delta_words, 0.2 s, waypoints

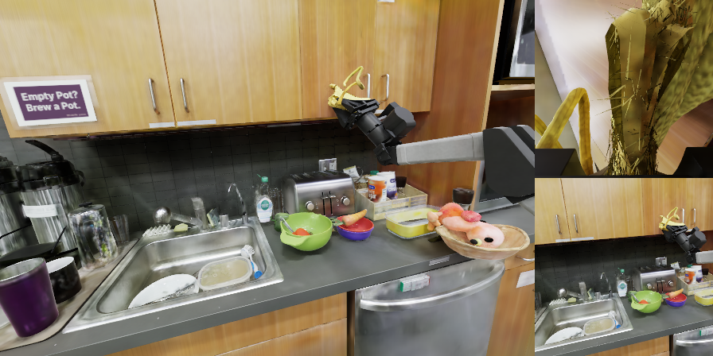R 247 -92 687, -42 -75 52, -16 62 77, 30. Camera 409, -2 21 98, 100 8 0

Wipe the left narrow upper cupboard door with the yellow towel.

R left 2 down 45 away 19 tipnear 4 ccw 1 tipright 1 close 30
